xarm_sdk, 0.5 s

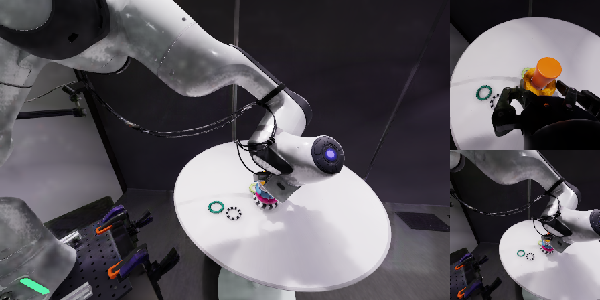R 655 -248 123, 45 55 -71, 77 -64 0, 87. Camera 196 -489 514, 60 64 -48, 73 -69 -1
arm.set_servo_cartesian([654.8, -247.7, 122.9, -179.7, -45.1, 50.1])
arm.set_gripper_position(837)

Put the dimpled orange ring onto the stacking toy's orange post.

arm.set_servo_cartesian([655.5, -247.9, 123.1, -179.8, -45.1, 50.2])
arm.set_gripper_position(850)
